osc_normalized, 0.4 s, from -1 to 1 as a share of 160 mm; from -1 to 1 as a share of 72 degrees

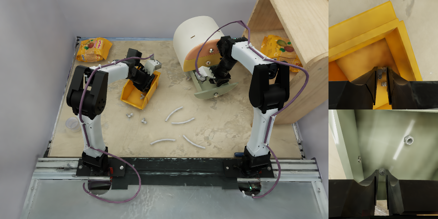R 393 -210 62, -7 29 -96, 94 34 3, 14. L 391 129 22, 26 -48 -84, -75 -65 14, 19. Camera -168 31 879, 46 1 -89, 1 -100 -1

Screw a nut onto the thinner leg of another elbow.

[-0.112, 0.099, 0.394, 0.017, -0.098, 0.037, 1.00, -0.033, -0.017, 0.412, -0.047, 0.007, 0.061, 1.00]
